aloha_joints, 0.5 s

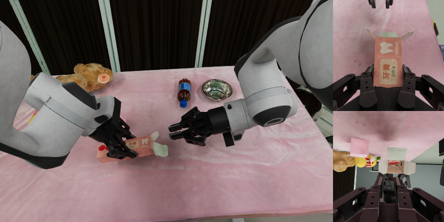R joints 9 12 -12 -142 77 103 -19, 419 -53 162, -5 94 -34, -100 -6 -2, 20. L joints -16 -1 4 -152 -68 140 89, 396 78 115, 3 -61 -79, -100 -5 0, 43. Camera -12 -18 725, 67 -1 -74, 0 -100 1
[-0.278, -0.011, 0.072, -2.659, -1.184, 2.452, 1.546, 0.51, 0.158, 0.212, -0.206, -2.472, 1.348, 1.800, -0.338, 0.23]

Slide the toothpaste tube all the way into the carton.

[-0.268, 0.162, 0.085, -2.632, -1.147, 2.634, 1.602, 0.04, 0.158, 0.033, -0.218, -2.515, 1.183, 1.908, -0.156, 0.82]
